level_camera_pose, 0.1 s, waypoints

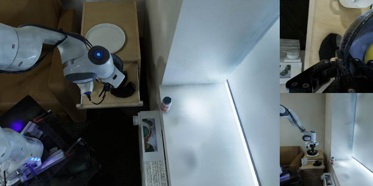R -157 871 503, -7 96 25, -16 -26 95, 10. Camera 1052, 1 89 45, 100 -1 0
R461718376493596525484474595010

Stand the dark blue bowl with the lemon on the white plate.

R461718401496596529486471595000
